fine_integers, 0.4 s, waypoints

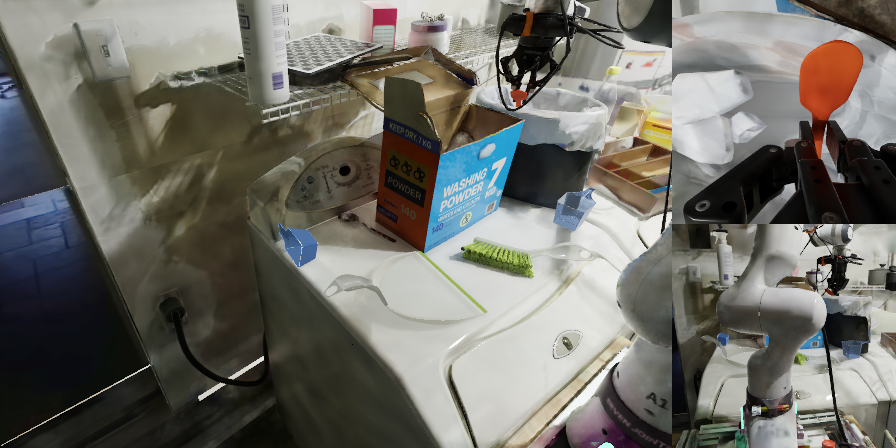R 524 -387 258, -3 7 -100, 93 38 0, 14. Camera 9 529 559, 66 -47 -58, -58 -81 0
52377,-38670,25845,-17152,-25567,-620,1378

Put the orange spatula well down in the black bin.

52838,-39617,16911,-16492,-24668,-1772,25
